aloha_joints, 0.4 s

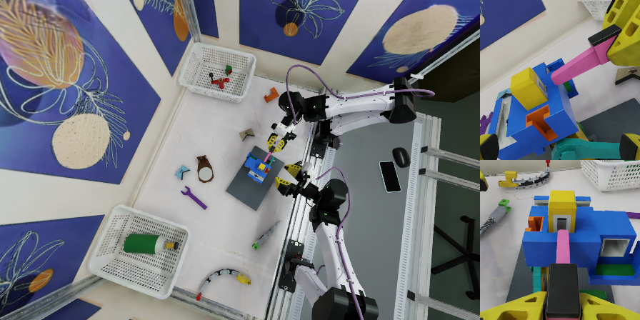R joints 10 61 31 -5 -61 -32, 236 -116 180, 24 93 -29, 97 -25 1, 13. L joints -86 85 41 18 -65 3, 175 -32 187, 93 -32 -19, -37 -83 -42, 70. Camera 293 115 847, 8 -22 -97, -95 -31 -1
[-1.507, 1.478, 0.719, 0.321, -1.137, 0.045, 0.75, 0.169, 1.070, 0.543, -0.083, -1.069, -0.559, 0.14]

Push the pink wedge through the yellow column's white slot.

[-1.539, 1.547, 0.681, 0.393, -1.264, -0.018, 0.75, 0.170, 1.069, 0.542, -0.081, -1.069, -0.558, 0.00]
